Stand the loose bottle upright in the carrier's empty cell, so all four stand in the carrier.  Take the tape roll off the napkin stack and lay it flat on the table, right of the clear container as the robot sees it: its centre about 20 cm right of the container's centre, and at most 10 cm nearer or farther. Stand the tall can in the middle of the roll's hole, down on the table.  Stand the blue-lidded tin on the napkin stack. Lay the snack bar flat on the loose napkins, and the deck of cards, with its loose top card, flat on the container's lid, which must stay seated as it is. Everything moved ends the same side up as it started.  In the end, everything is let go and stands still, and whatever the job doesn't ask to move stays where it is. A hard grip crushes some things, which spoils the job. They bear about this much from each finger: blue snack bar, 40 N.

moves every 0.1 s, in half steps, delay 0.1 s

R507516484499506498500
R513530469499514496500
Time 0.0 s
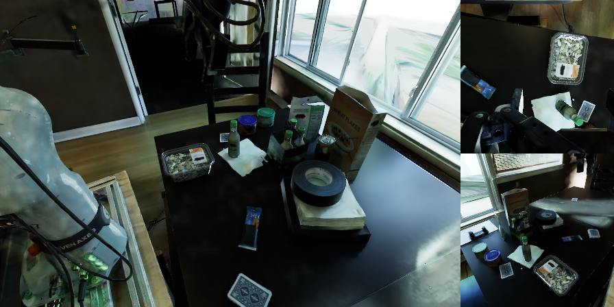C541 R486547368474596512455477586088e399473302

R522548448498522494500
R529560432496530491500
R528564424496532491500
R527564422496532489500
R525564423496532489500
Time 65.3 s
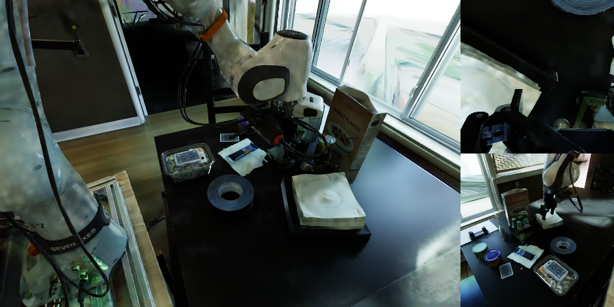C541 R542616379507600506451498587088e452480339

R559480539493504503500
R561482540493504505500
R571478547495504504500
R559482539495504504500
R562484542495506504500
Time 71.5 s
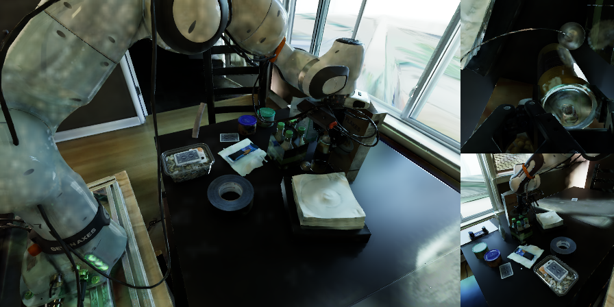C541 R587628408509600504456501590053e481517358

R496368501
R490334496
R483316490
R481358484
R477364479494502502490
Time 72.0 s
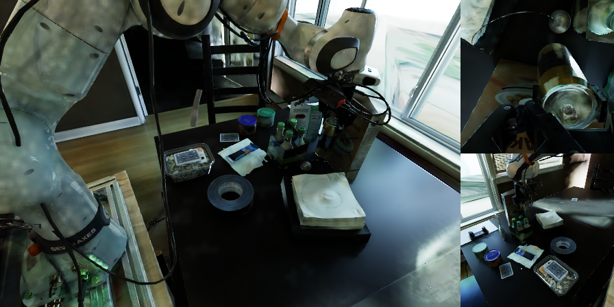C541 R589608410510599507456498590053e478510356

R475366475493502503490
R470354473493504503490
R467336470492504501490
R451332464492504501490
R435336457491504499490
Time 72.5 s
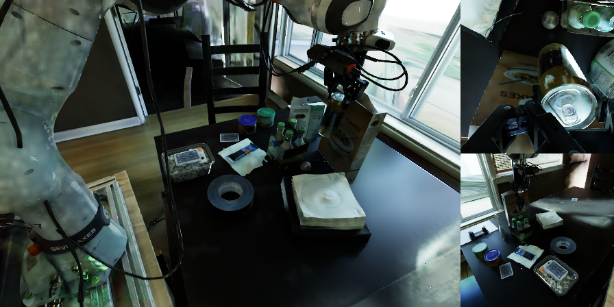C541 R586585409509599508457496590053e473501352

R415390450489504500490
R397444442490504502490
R387490438490504502490
R383518435492504501490
R387528433493502499490
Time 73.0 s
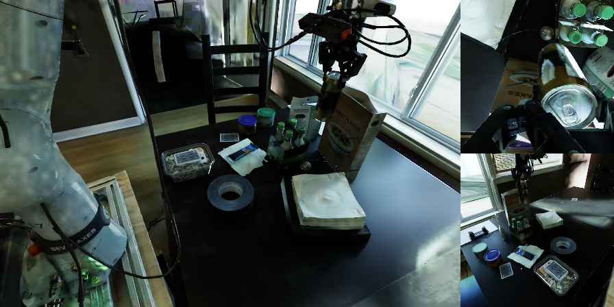C541 R576570405509599507458497591053e463489347

R385530434
R409514446
R409512446
R409512446
R402518444
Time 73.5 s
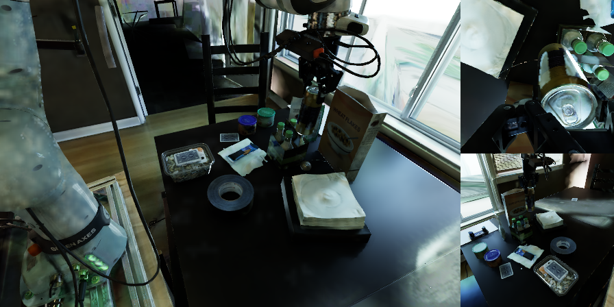C541 R561578399508600505459498591053e454481341

R419510453
R416512452
R413514451
R405520445
R421512454
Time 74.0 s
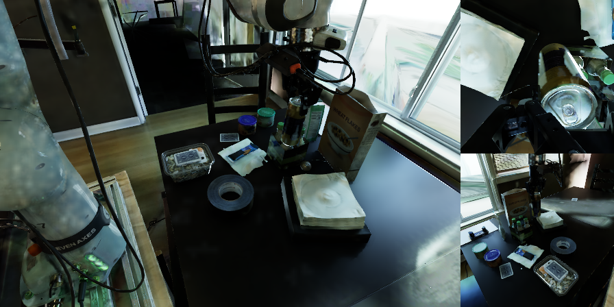C541 R549584393508600505459499591053e446476336

R417512454
R415512454
R405518452
R422510460
R419512459
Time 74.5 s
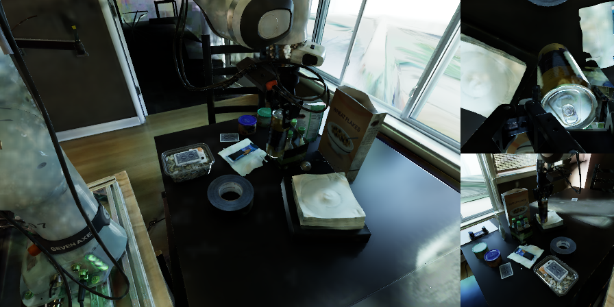C541 R537591387508600504459499591053e440473330

R415514459
R407520455500498496490
R423512464
R419514464
R416516462500496496490
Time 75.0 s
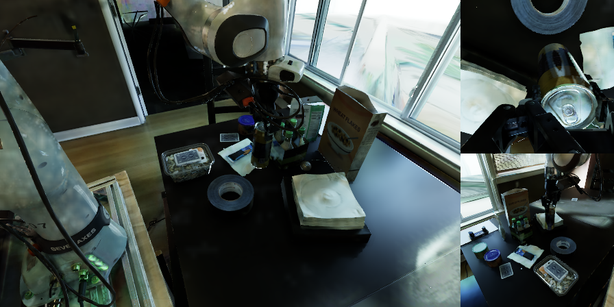C541 R525596381507600504459499591053e434471325

R408522457
R424514466
R426516465
R432514469
R434516468500496496490
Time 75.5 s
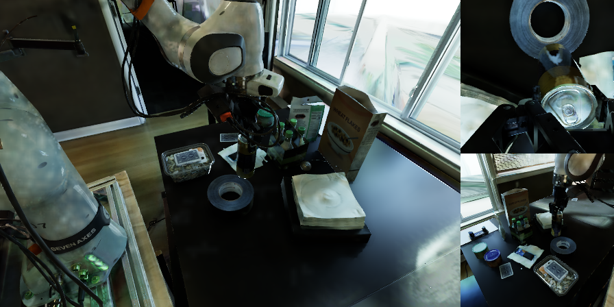C541 R514602376507600504458499591053e429470320

R439516471
R449510475
R460510480
R469508482
R474506484
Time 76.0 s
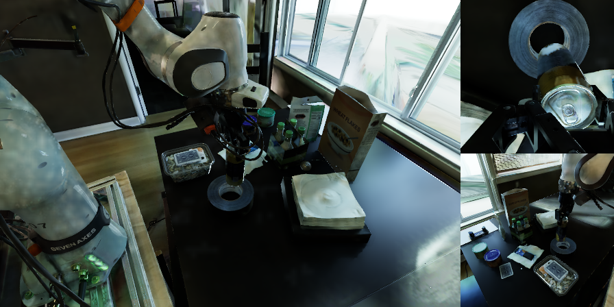C541 R506607373507600504457499590053e426470318

R477506486
R480506487
R481508486
R482508488
R485504489
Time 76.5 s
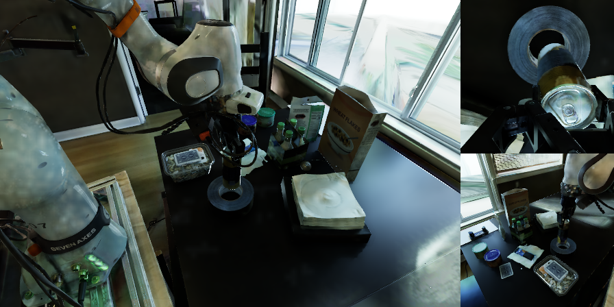C541 R503610372508600505457499590053e426470318

R489500489
R492498490
R493496492
R493496492
R493496492
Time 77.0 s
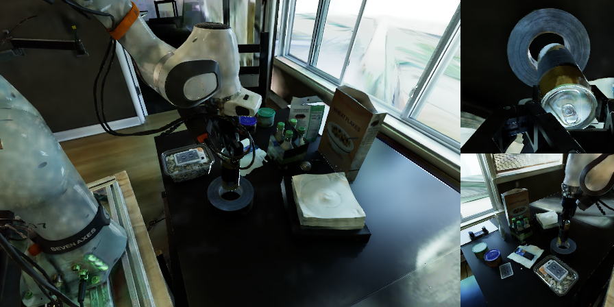C541 R502611372508600505457499590053e426470318

R493496492
R495494493
R496492495
R499492496
R499494498
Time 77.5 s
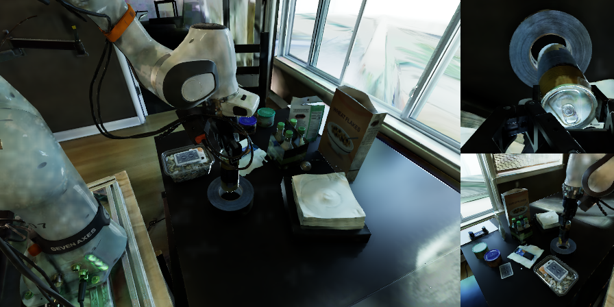C541 R502611371509600504457500590053e425470317

hold
hold
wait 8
R502516499
R504528499
R506546500
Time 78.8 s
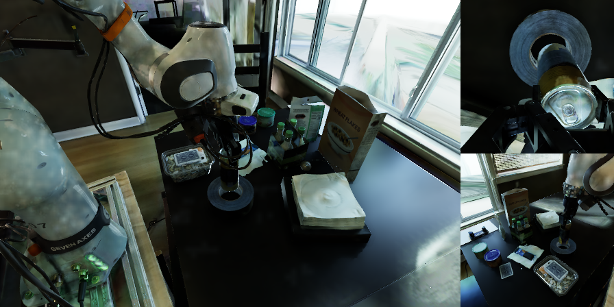C541 R501611370509599504457500590053e425470316

R509558501
R510548503
R508550503
R509546505
R509542505
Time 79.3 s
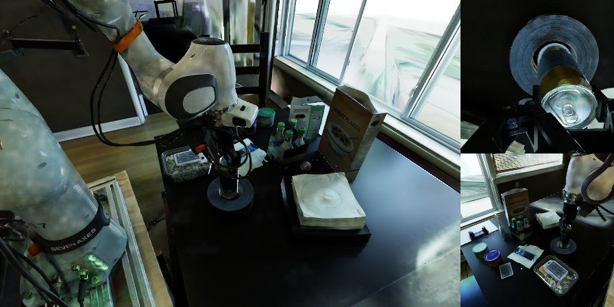C541 R501618370508600503456501590053e430470322

R509538505
R509532505
R507528508
R507524508
R508524510
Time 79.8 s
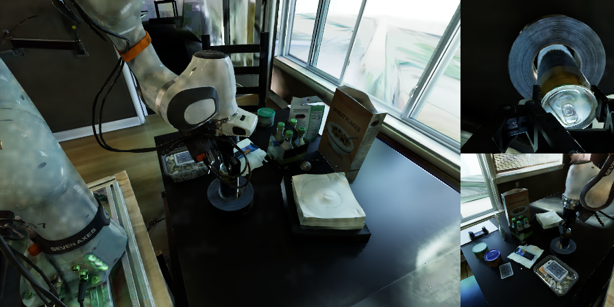C541 R501624369508600503457501590053e435472327

R508524510
R508520510
R507514512
R507510512
R510506513
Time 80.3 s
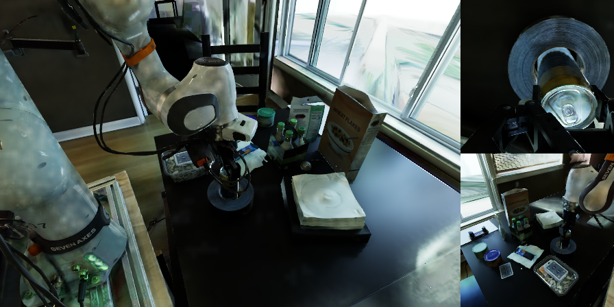C541 R501627369508600503457501590053e438472329

R509504512
R509502512
R506504510
R503504507
R501502504
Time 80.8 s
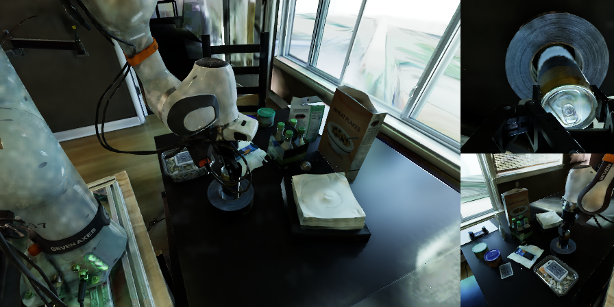C541 R502627370509600504457500590053e439473330

hold
hold
hold
hold
hold
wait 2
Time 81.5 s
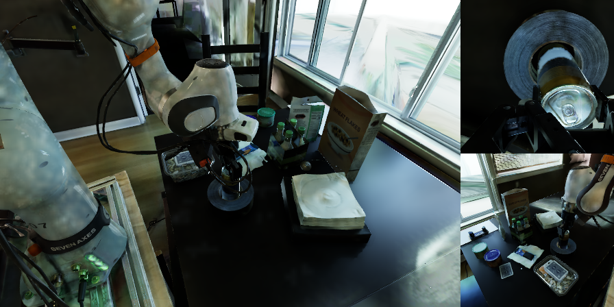C541 R502628371509599504457500590053e439473331

hold
hold
R498498501500498500535
R498498501500498500535
R500498500500498500535
R497500499500500500527
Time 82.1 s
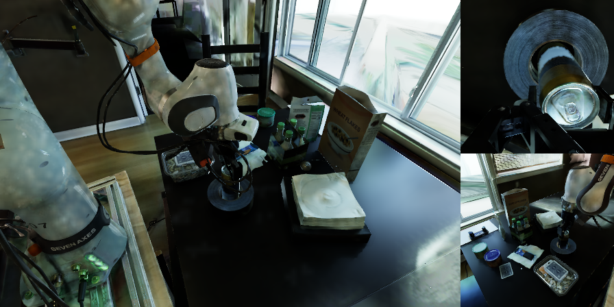C541 R503627371509599504456500590065e439473330

R494480496500500500517
R494458496501500502507
R495440509504494494500
R494430522506490487500
R493446546509482484500
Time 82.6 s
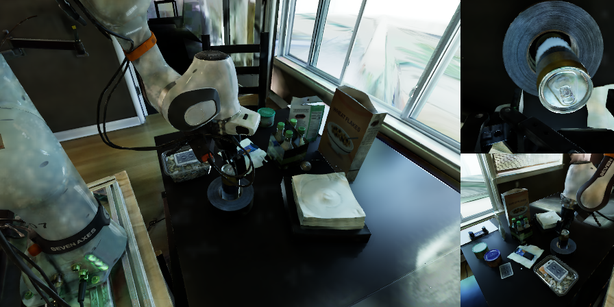C541 R505622373512599507455499589088e436472328

R489468565509480484500
R491488579509480486500
R494506588507478486500
R498516593506480489500
R506524597504480490500
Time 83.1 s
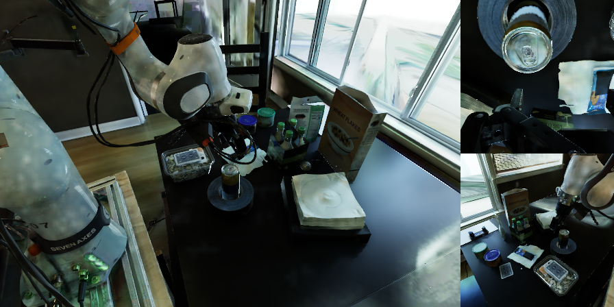C541 R504614386521596516443498582088e432471326

R512528601503480492500
R516532604503482492500
R518534605504482494500
R516536605504482494500
R516536605504484494500
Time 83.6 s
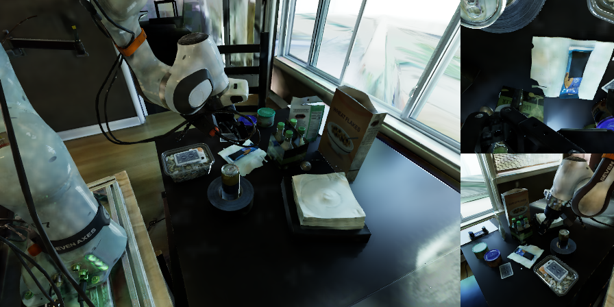C541 R506615404525594524434499575088e437473335

R518538605504484494500
R516538605504484494500
R514540606506484493500
R515542608506484493500
R514546606506484493500
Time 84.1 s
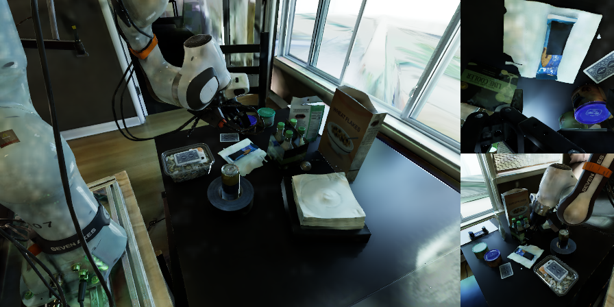C541 R508617422527591530427499568088e443478346

R514548606508484493500
R513550607508484493500
R513554607510484492500
R513558607510486492500
R512562605512486491500
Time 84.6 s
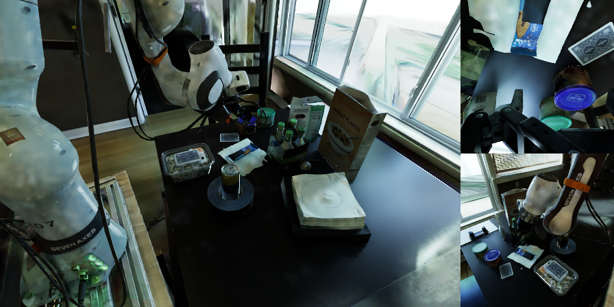C541 R510621440529588538421500562088e447486357

R511570597512486491500
R510574584510488492500
R509574570509490494500
R509568559507492495500
R506556547505494496500
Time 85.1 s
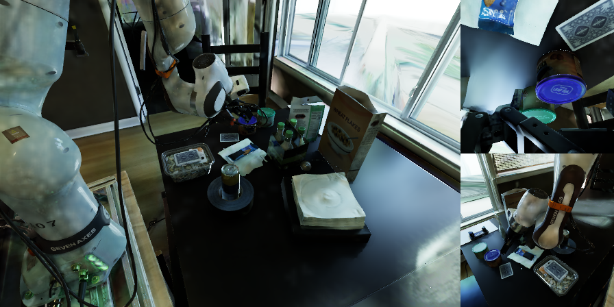C541 R512628455531583546417500556088e452496368

R503552535504496499500
R501548525
R500544517
R499544513
R496542512
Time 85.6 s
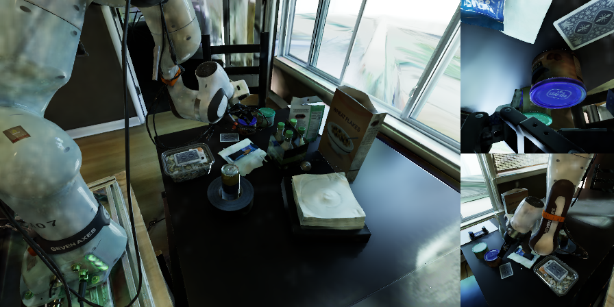C541 R513634459532582548416500555088e454502373

R496542512
R496542510
R495536509
R496532506
R496526506
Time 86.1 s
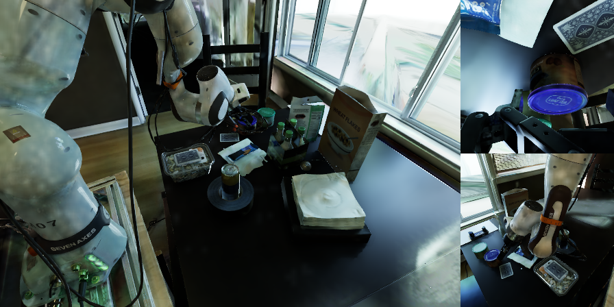C541 R513637460531582548416500555088e455505374

R495524504
R495522504
R494524502
R494522502
R497516503
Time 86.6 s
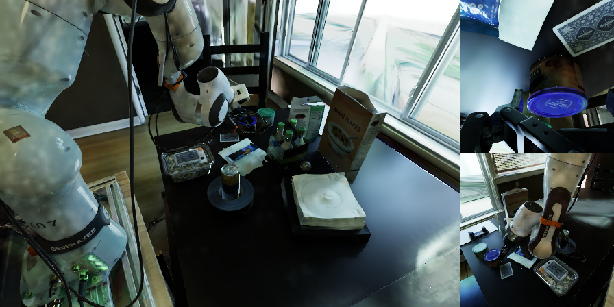C541 R513638461531582548416500554088e455506375

R497508503
hold
R499496503
R498496501
R497496499
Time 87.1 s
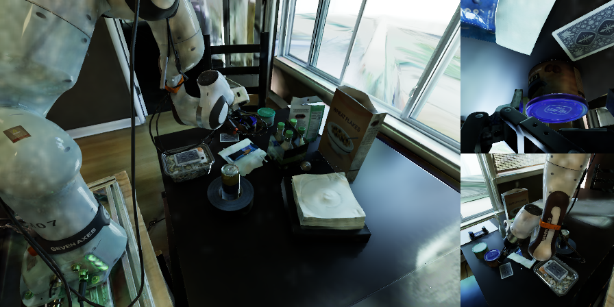C541 R513640461531582548416500554088e456508376

R497498499
R499498496
R499498496
R499498496
R499498496
R499498496
R503508503
R508518510
R513528516
R520540522
R526550533
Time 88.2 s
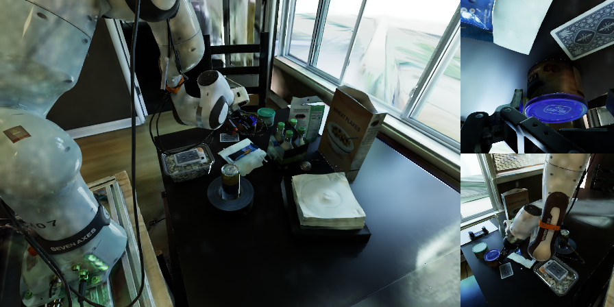C541 R513641462531582548416500555088e456509377

R531558539
R535562544
R536564548
R536562546
R535558544
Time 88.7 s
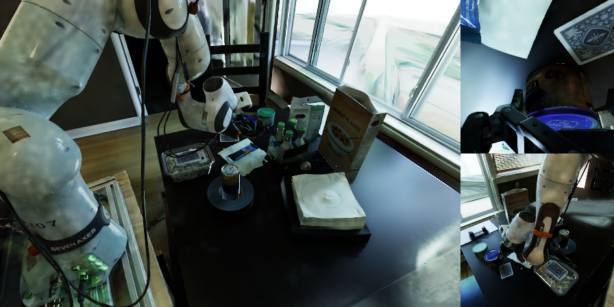C541 R517649468531582548416500555088e458517380

R526544533
R520530522
R514520514
R512514508
R509512505
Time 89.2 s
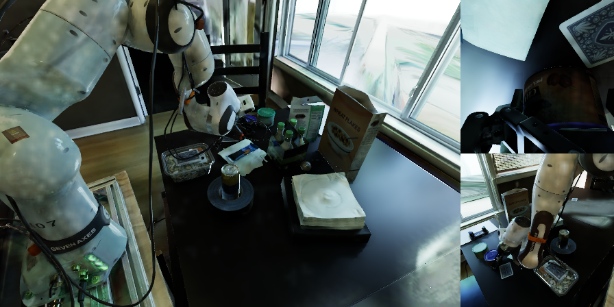C541 R520653472532582549416500555088e460524382

R508510503
R504508500
R502506499
R500502500499496498460
R497500499499496498460
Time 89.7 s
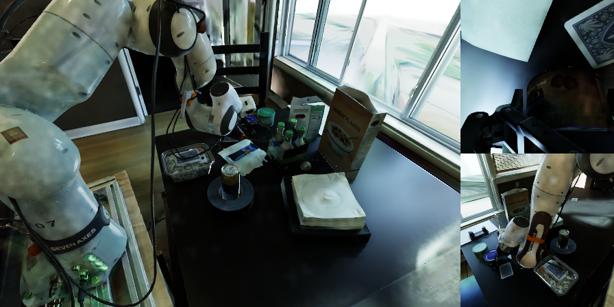C541 R521655473531582548417499555086e461525382

R497498499499496498460
R499498498499498498460
R499478498500498500460
R499458498500498500460
R499438498
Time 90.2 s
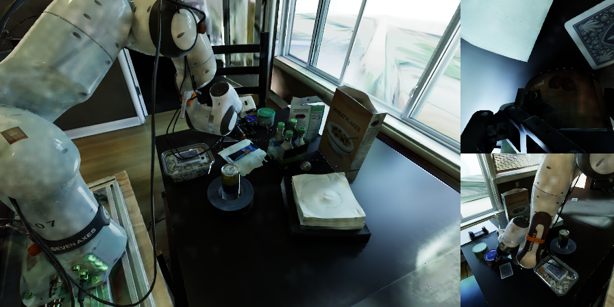C541 R521655473531582548416500554082e461525382

R499420496
R495430493
R489446489
R488464486
R485478484
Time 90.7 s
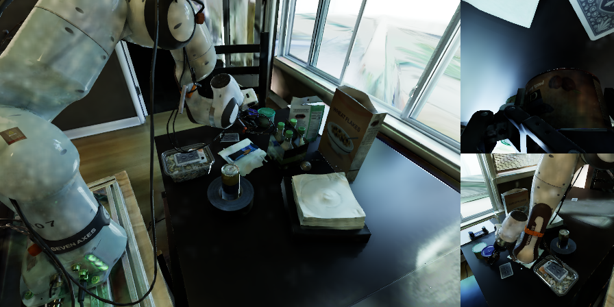C541 R522647474531582549416500554082e461521380

R488482486
R488482487
R492480490
R495482493
R498488494
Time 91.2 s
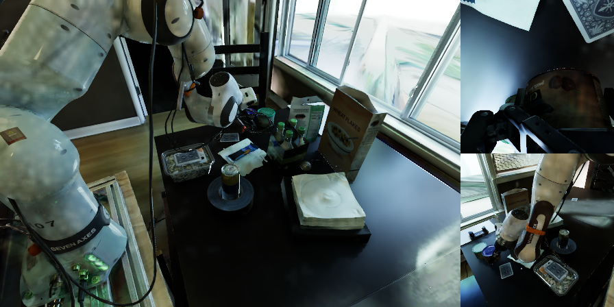C541 R521646473531582548416500554082e461518379

R499496498
hold
R501506502
R501504504
R501504504
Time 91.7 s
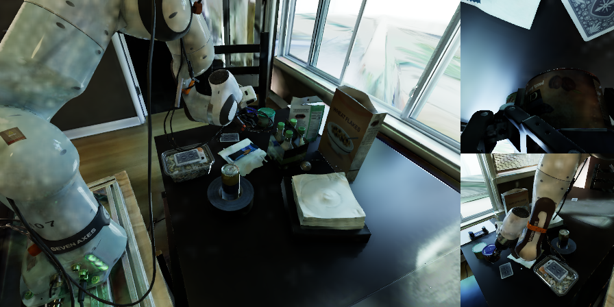C541 R520644472530582548416500554082e460516379

R501504504
R501504504
R501504504
R501504504
R501504504
R503480503
R503456501
R503414486499502498490
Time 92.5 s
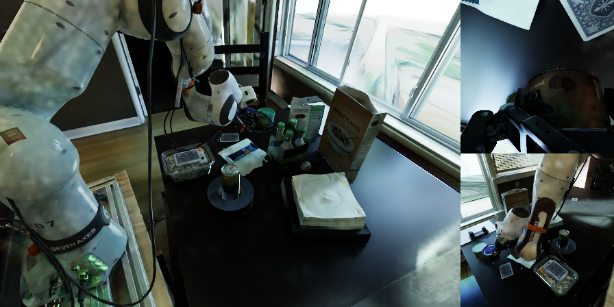C541 R520644472530582548416500554082e460515378

R500378468
R496366426498506501490
R491370387496510501490
R485404366496510501490
R481438361494510502490
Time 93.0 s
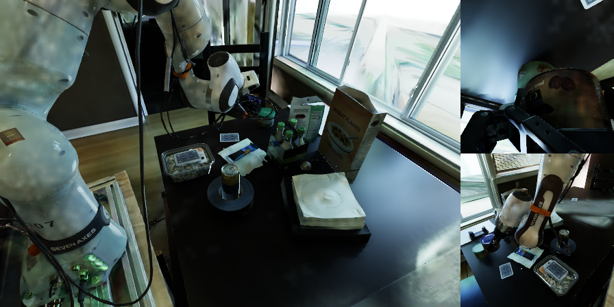C541 R523626467533581549417500556082e457503371

R478462364496510501490
R481474400498508501490
R486478406502508499490
R491480409504508499490
R496480398504510499490
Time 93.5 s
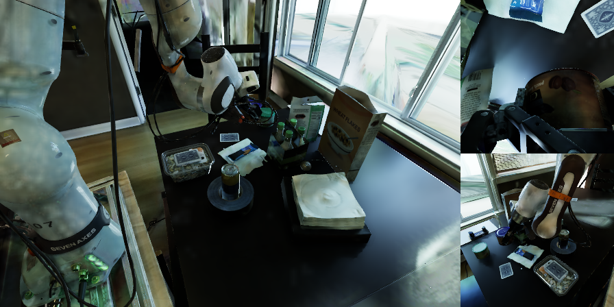C541 R521622448534583544421500561082e454492362

R497480417503510497490
R502478413503510497490
R504476412503512497490
R508476402503514497490
R509476419503512497490
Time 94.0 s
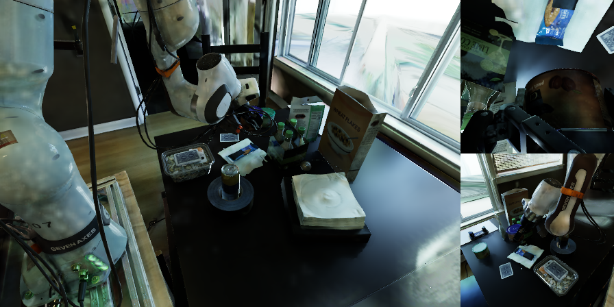C541 R521622433536583542425500566082e453488357

R514476417503514497490
R518476415505514496490
R524476404505518496490
R520478421505514496490
R526478419503516497490
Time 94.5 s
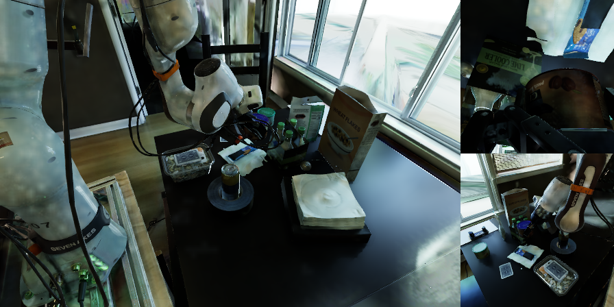C541 R525622418540583538430500572082e453486352

R530476419503516497490
R538476412505520496490
R530476430505516496490
R536476428504516494490
R539478426504518494490
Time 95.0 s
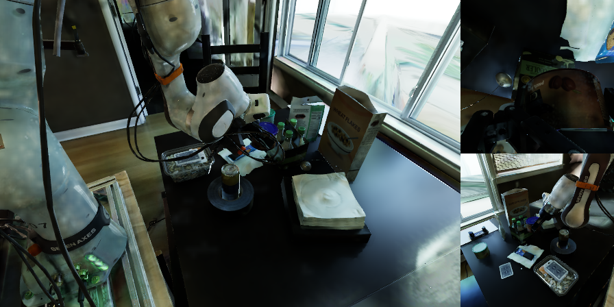C541 R530621404543584534438500578082e455484348

R549478418504520494490
R540478434503516497490
R547478434503516497490
R551478434503516497490
R561478426503520497490
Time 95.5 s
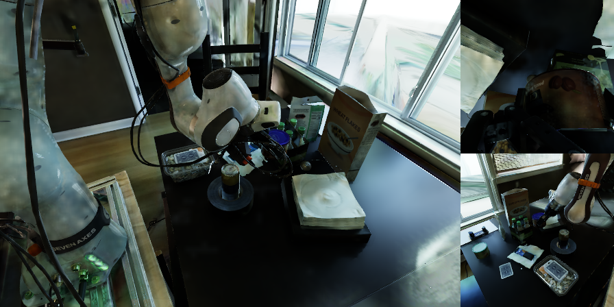C541 R538621392547583530446500584082e457484344

R552480442502516495490
R559480444502516495490
R565482446501516497490
R576486442501518497490
R564488451501514497490
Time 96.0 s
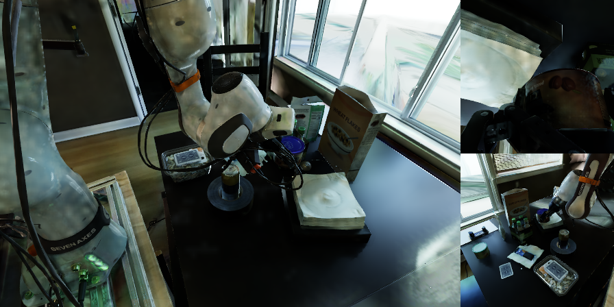C541 R547619381550583525455500590082e459484340

R570494448501514497490
R574500449499514498490
R583504443499516498490
R569504457499512498490
R571512457501512497490
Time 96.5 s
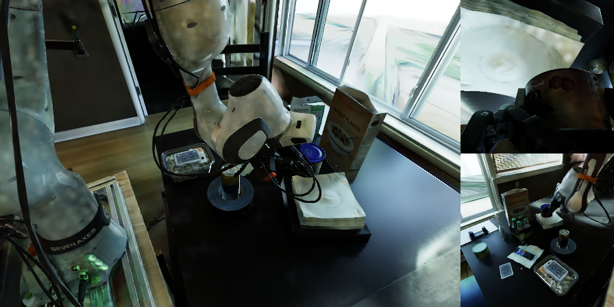C541 R558618370553583520464500593082e463485337

R573520456502512499490
R578526452502514499490
R566524461500510500490
R553534472499508498490
R542542486
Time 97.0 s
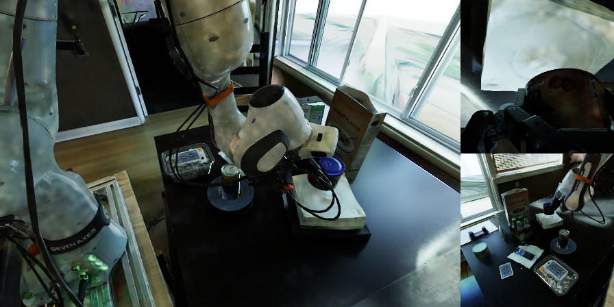C541 R568622361554583516471500596082e469489335

R532546494
R530542494501504497490
R528526495502504495490
R525520499504502494490
R523514499503502492490
